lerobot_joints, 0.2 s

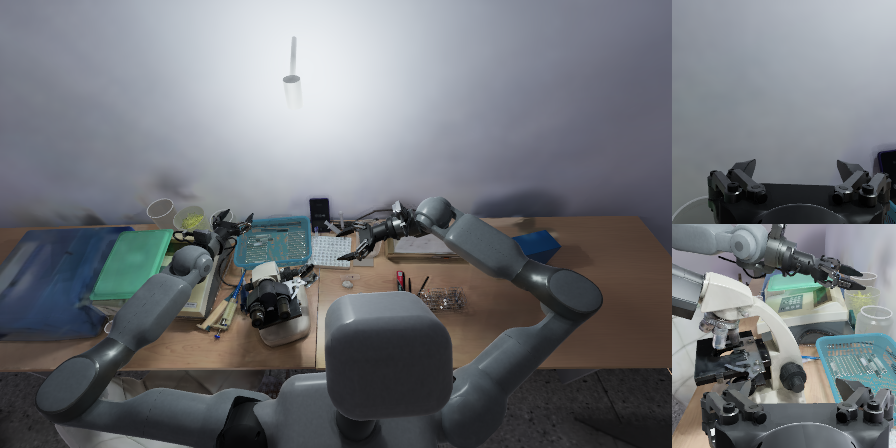R joints 58 34 -83 97 86 -19 -53, 468 -1 275, 2 89 -45, 100 -4 -3, 89. L joints 100 17 -68 -103 -100 11 -8, 656 330 265, 93 -26 -27, -28 -96 -3, 89. Camera -93 18 1068, 64 -2 -77, -7 -100 -3
{"right_j1.pos": 58.3, "right_j2.pos": 33.9, "right_j3.pos": -83.5, "right_j4.pos": 96.8, "right_j5.pos": 86.4, "right_j6.pos": -19.0, "right_j7.pos": -52.9, "right_grip.pos": 100, "left_j1.pos": 100.1, "left_j2.pos": 17.4, "left_j3.pos": -67.7, "left_j4.pos": -102.7, "left_j5.pos": -100.0, "left_j6.pos": 11.3, "left_j7.pos": -7.9, "left_grip.pos": 100}

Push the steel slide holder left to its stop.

{"right_j1.pos": 65.7, "right_j2.pos": 44.1, "right_j3.pos": -91.1, "right_j4.pos": 98.7, "right_j5.pos": 88.8, "right_j6.pos": -17.8, "right_j7.pos": -51.1, "right_grip.pos": 100, "left_j1.pos": 100.1, "left_j2.pos": 17.4, "left_j3.pos": -67.7, "left_j4.pos": -102.7, "left_j5.pos": -100.0, "left_j6.pos": 11.3, "left_j7.pos": -7.9, "left_grip.pos": 100}
